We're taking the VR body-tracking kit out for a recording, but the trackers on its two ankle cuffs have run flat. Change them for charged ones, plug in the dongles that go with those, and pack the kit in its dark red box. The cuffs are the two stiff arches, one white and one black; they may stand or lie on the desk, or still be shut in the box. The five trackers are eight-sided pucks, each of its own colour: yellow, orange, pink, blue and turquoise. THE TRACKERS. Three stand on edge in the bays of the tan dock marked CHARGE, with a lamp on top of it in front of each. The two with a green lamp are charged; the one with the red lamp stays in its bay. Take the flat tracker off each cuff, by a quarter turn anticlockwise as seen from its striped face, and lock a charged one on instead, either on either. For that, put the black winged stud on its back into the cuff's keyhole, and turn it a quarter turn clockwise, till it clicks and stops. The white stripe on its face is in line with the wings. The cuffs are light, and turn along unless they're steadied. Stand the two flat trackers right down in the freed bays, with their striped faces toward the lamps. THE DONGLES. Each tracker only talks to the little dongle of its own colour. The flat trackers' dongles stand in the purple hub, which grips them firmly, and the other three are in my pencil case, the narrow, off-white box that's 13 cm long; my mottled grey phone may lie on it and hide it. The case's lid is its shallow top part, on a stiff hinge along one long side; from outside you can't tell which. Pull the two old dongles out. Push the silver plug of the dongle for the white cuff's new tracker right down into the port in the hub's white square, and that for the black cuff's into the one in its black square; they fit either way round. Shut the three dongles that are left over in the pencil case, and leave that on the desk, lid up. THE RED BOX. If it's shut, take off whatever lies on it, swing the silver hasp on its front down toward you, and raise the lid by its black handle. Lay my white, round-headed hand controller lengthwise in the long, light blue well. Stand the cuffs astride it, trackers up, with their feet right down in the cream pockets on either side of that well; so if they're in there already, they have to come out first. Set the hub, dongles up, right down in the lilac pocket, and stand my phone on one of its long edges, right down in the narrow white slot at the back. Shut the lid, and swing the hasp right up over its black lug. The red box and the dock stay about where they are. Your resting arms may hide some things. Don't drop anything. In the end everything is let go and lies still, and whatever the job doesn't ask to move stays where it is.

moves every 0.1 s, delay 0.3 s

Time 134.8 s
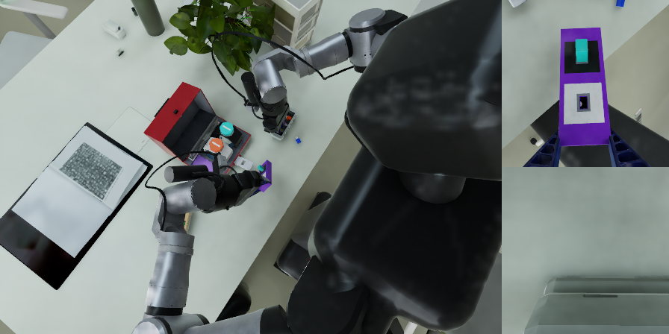C574 R533729347515599492544500590020e578638367 L518695289560574531558434547040e476629206

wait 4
R500490500
R500480500
R507473513506502510500
R517471525511504519500
R525482524510503519500
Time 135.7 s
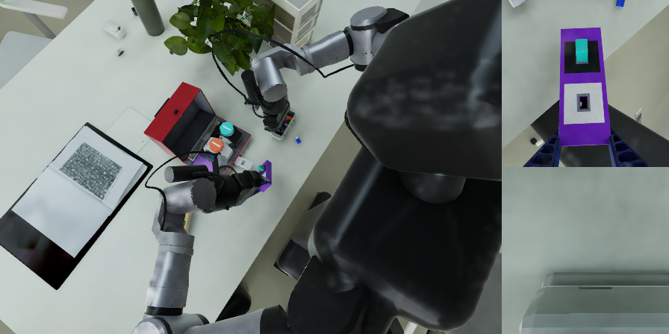C574 R533724347515599492545500589019e583635370 L518695289560574531558434547040e476629206

R522493519509502518500
R515508508505501509500
R508519497
R501514496
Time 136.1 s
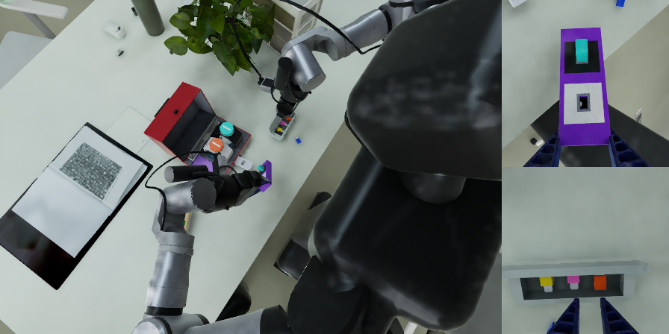C574 R539716360486599509550499586019e599628376 L518695289560574531558434547040e476629206

R502506498
R500502498
R501501498
R501501498
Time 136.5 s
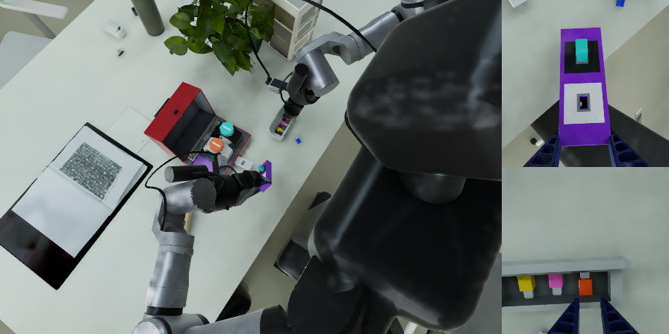C574 R541721360485598510550499586019e604627376 L518695289560574531558434547040e476629206

R501501498
R501501499
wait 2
R501508497
R501516496
R501518497
R499516501
R499509501499500500480
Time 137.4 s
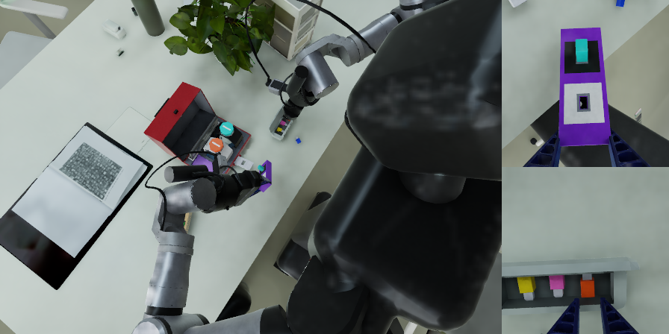C574 R541723359485598509550499587019e604628375 L518695289560574531558434547040e476629206

R500503501500500500480
R500501501500500500488
R501501500500500500489
R501501500500501500489
